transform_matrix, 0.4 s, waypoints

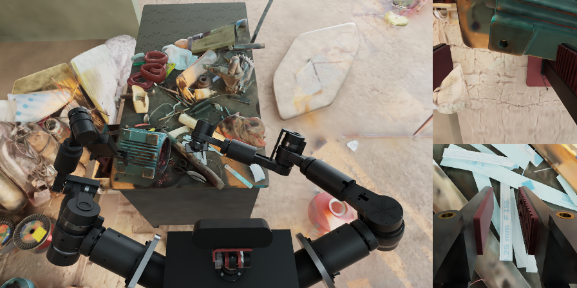R 523 125 46, 47 6 -88, 12 -99 -1, 23. L 376 463 181, 1 1 -100, 0 -100 -1, 86. Camera -141 22 1213, 51 1 -86, -2 -100 -2
right matrix: 0.876 0.123 0.466 0.523 0.105 -0.992 0.065 0.125 0.471 -0.008 -0.882 0.046; gripper: 0.023
left matrix: 1.000 0.001 0.011 0.376 0.001 -1.000 0.006 0.463 0.011 -0.006 -1.000 0.181; gripper: 0.086

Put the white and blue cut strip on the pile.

right matrix: 0.877 0.129 0.464 0.524 0.112 -0.992 0.066 0.122 0.468 -0.006 -0.884 0.026; gripper: 0.024
left matrix: 1.000 0.003 0.010 0.376 0.003 -1.000 0.006 0.463 0.010 -0.006 -1.000 0.180
